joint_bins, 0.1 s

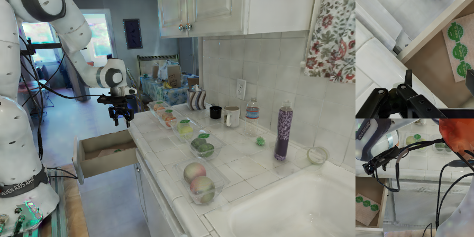R joints 17 14 19 -132 -5 143 1, 405 314 56, -5 0 -100, -65 76 3, 67. Camera 166 -698 489, 46 80 -38, 85 -52 -6

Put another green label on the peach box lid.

136 136 128 130 121 135 134 195
